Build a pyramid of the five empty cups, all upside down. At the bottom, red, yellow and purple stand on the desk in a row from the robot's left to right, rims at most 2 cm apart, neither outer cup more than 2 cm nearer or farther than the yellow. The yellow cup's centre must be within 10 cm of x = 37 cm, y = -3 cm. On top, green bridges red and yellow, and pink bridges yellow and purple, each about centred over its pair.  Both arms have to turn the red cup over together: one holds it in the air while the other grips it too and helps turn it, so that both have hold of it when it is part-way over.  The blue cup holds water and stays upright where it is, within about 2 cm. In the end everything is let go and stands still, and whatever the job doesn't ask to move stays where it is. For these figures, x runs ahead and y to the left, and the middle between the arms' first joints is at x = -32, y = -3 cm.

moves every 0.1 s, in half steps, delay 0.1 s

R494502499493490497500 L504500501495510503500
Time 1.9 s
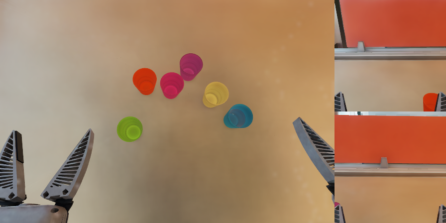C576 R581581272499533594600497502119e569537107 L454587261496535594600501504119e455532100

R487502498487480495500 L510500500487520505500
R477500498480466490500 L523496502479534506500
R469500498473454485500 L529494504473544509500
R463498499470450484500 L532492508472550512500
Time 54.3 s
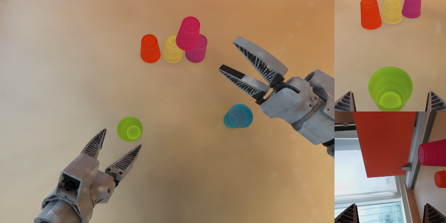C576 R538590309427511567503599488085e591582171 L475629259527569567593500462095e394527157

hold
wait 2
L505514515
L512530528
L511534553
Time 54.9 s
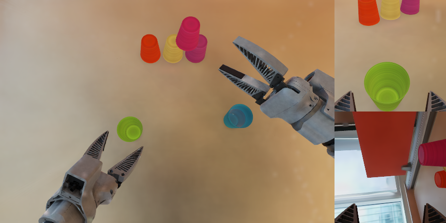C576 R538590309427511567503599488085e591582171 L477634259528570565592499462095e395530159

L513534565
L506522560
L500510549
L499504525502498502495
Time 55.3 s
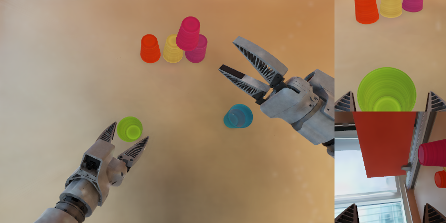C576 R538590309427511567503599488085e591582171 L480640268528569567593499462095e397538165

L498500511500500502495
L497500505500500502490
L498500502500500502490
L500502500500500500490
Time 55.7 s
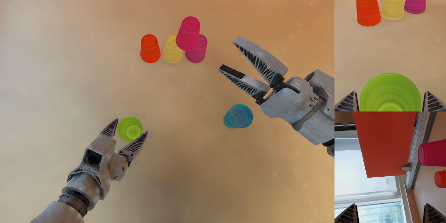C576 R538590309427511567503599488085e591582171 L480640269527569567593500463083e397540166

L500500500500500500490
L500500500500500500495
L498500500500500500495
L504472507495496487495
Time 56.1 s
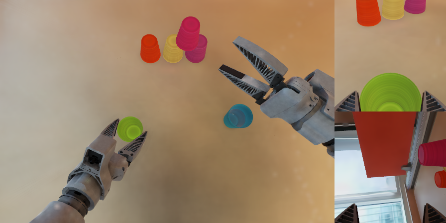C576 R538590309427511567503599488085e591582171 L480640270527569567593500463082e397539166

L509446513492494473505
L524418520489490455500
L531402524486484442500e500490461
L532406538485482438500e510516467
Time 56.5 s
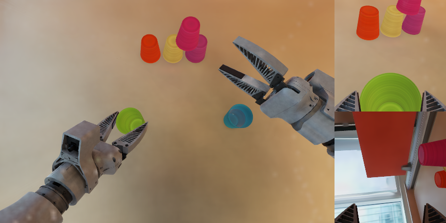C576 R538590309427511567503599488085e591582171 L483622276541563566591471470082e396536164

L535420544483482436500
L535426564485482438500
L538430576487482437500
L542440585487482437500
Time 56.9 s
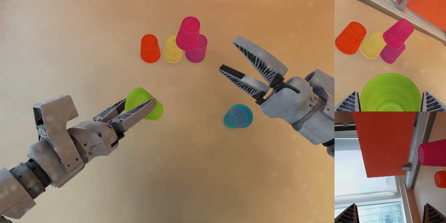C576 R538590309427511567503599488085e591582171 L492608285559549565571431487082e399543163

L543446591487482437500
L544446595489482437500
L544446595489480437500
R481502508 L541448594490480439500e564580542
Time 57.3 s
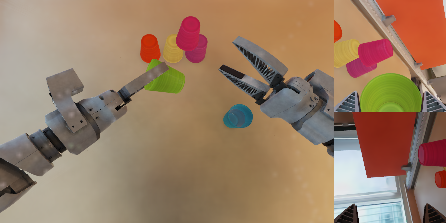C576 R538590309427511567503599488085e590582171 L502599302568527568535407502082e407556171

R460504516 L541448590490482439500
R451502520500500502495 L534458569492486453500
R455498521500500502495 L524468550493490467500
R475498515 L508480529496494482500
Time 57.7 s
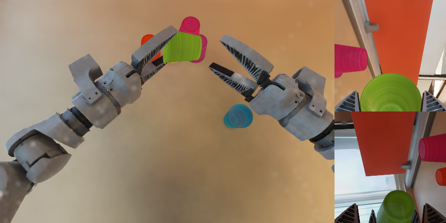C576 R530591312426510567503599488080e587583173 L509591315567510574503401511082e417567177

R492500510 L500490512498498492500
R499502504 L497496505
R497502505 L498496502
R496502503 L500494502
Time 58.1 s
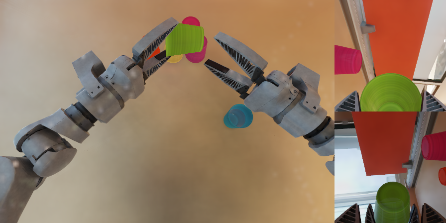C576 R529591312427510567503599488080e586583174 L508591317566509574500401512082e418568179

L502494500
hold
hold
hold
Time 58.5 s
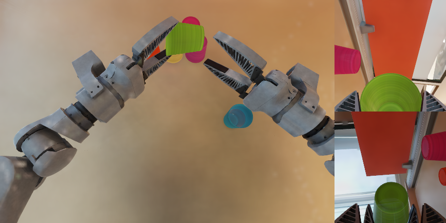C576 R529591313427510567503599488080e585583175 L509590317566508574500401511082e418568179

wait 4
R484502513
R469504527
R455500542
R451500549
R461496541502502502495
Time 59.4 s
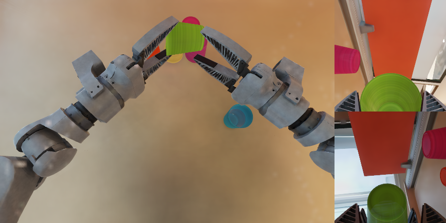C576 R520593319426511567504599488080e582584178 L509590317566508574500401511082e418568179

R477494529502502502495
R489494517500500502490
R497494507500500500490
R500496502500500500490
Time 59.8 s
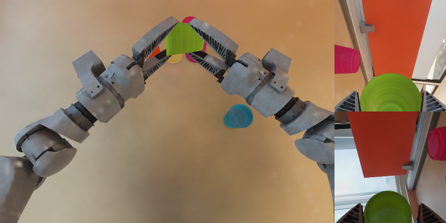C576 R517592323427510567503599488066e579584182 L509590317566508574500401512082e418568179

R500498500500500500490
R500500500500500500490
R500500500500500500495
R500500498500500500495
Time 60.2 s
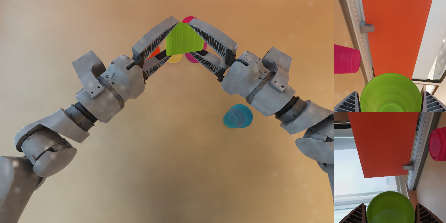C576 R517592323427510567503599488062e579584182 L509590317566508574500401512082e418568179

R500500498500500500495 L500500502500500500518
R500500500500500500505 L500500502500500500518
L498500502500500500512
hold
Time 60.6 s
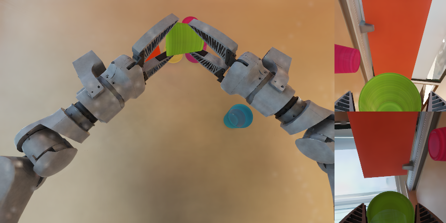C576 R517592323427511567503599488062e579584183 L509590317567508574499401512098e418568179

hold
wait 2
R496502521505496495500 L479498478
R493506544508492490500 L461496457
R485506546519482474500 L454502442500500502495
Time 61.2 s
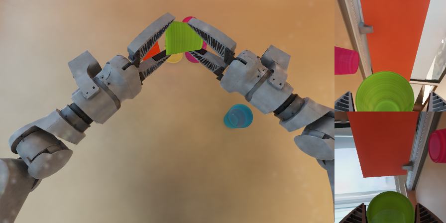C576 R516594327426511566507599490062e581583188 L504588314566507575499401511099e416567175

R481504537530472459500 L453504440498500502495
R480502531536468454500 L464506452498500500490
R484502532535470452500 L474508464498502500492
R484502534534470454500 L488506482498502500495
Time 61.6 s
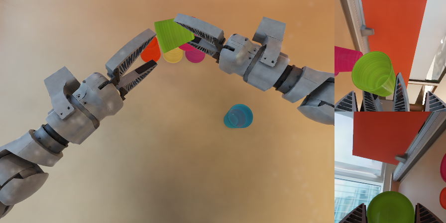C576 R510596332418523553536592516062e589578206 L496588305566508575500401511086e412562168

R485500536534468454500 L496504493
R487498537536470454500 L501502496
R490494539536470454500 L502504498
R488496539536470454500
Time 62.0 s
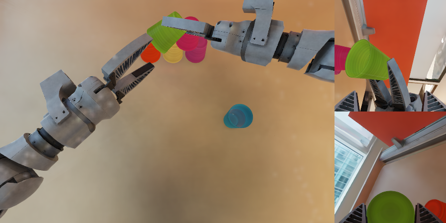C576 R503599335417539541555569546062e594569222 L496588304566508574500401511085e411561166

R488492543536470454500
R488490543536472456500
R487488546536472456500
R484502542536470456500
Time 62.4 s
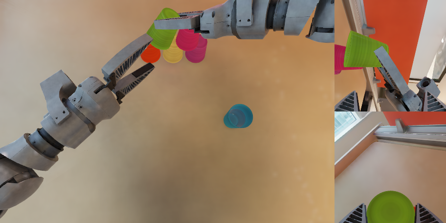C576 R499603340425557534560536572062e595559236 L496588304566508574500401511085e411561166

R484508542536470456500
R484540534533472463500
R485570527530476467500
R493564516516486480500
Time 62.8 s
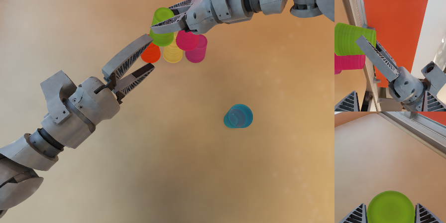C576 R496615345437569535549501587062e591553243 L496589304566508574500401511085e411561166

R493536507505494495500
R499514506e487510495
R500506502e491508496
hold
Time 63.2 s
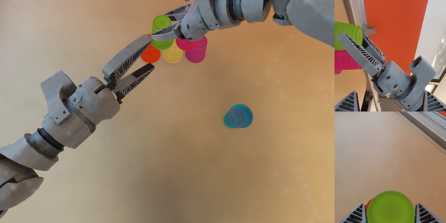C576 R495619346438570535546497589062e589553243 L496589304566508574500401511085e411561166

hold
hold
hold
hold
hold
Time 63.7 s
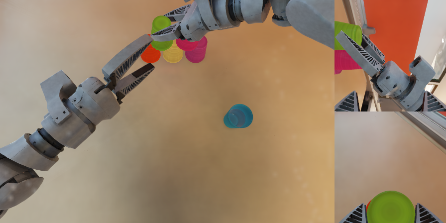C576 R495620346438570535547498588062e588554242 L496589304566508574500401511085e411561166

R500502500
R500506500
R500506500500502500514
R500502502502500500511
R498500500502500500506
hold
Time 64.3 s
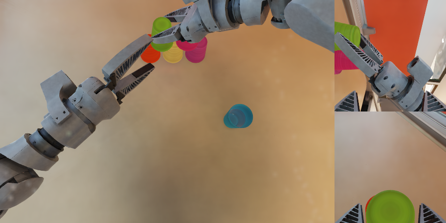C576 R495621345438570535547498588072e588554242 L496589304566508574500401511085e411561166

hold
hold
R514474497
R524450489
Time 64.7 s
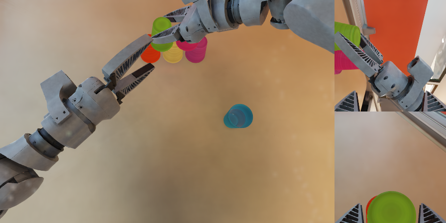C576 R496619345438570535547497588072e591554241 L496589304566508574500401511085e411561166

R543426461
R556416436
R563454408500500498507
R562494392498500498507
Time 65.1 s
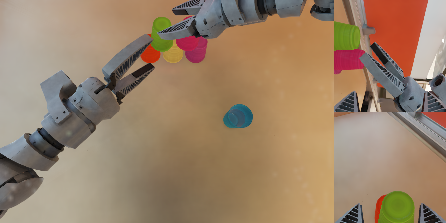C576 R504603335437569536547496588075e603554237 L496589304566508574500401511085e411561166

R548524405496500499510
R537530431497500496506
R517522464e514516471
R507510484e501510485
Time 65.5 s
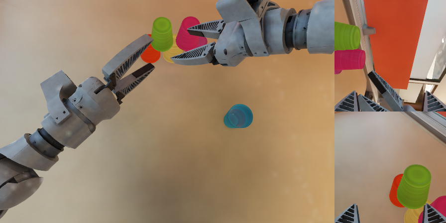C576 R512606321438570536547497588083e613557228 L496589304566508574500401511085e411561166

R498504492
R497500496
hold
hold
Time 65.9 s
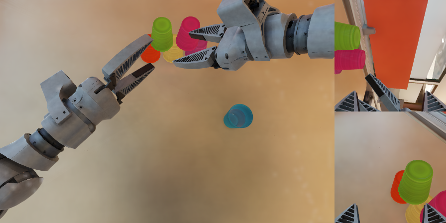C576 R511607321438570535547497588083e613557227 L496589304566508574500401511085e411561166

hold
hold
hold
hold
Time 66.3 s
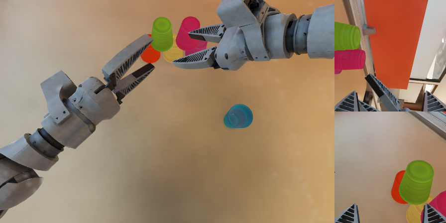C576 R511607321438570535547497588083e613557227 L496589304566508574500401511085e411561166

hold
hold
hold
hold
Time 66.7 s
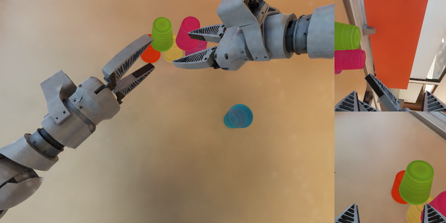C576 R511607321438570535547497588083e613557227 L496589304566508574500401511085e411561166

hold
hold
hold
hold
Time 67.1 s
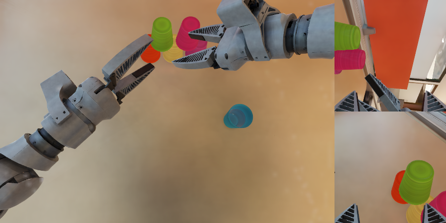C576 R511607321438570535547497588083e613557227 L496589304566508574500401511085e411561166

done
